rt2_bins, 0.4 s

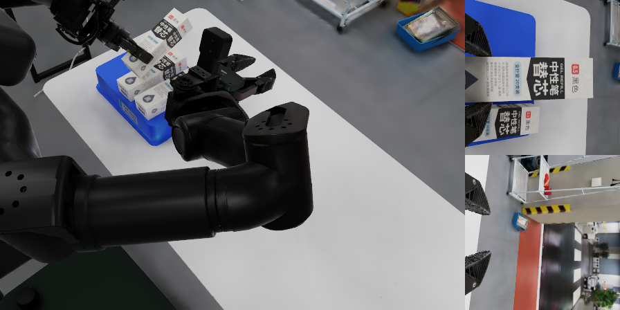R 556 -88 317, 95 8 -31, 9 -100 0, 48. L 477 249 182, 57 -3 -82, -3 -100 1, 55. Camera -43 -610 1064, 42 43 -80, 72 -69 1

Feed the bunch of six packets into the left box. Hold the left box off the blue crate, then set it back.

0 128 128 128 128 128 128 124 111 196 105 130 181 128 126
